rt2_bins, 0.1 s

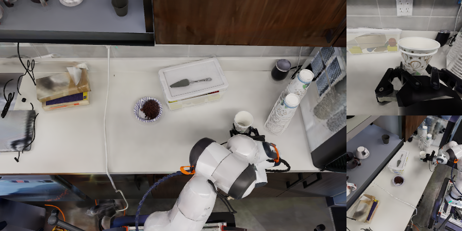R 547 -339 48, 97 7 -24, 8 -100 0, 73. Camera -71 17 1384, 45 -1 -89, -2 -100 0

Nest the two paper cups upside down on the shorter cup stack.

0 128 128 128 128 128 128 32
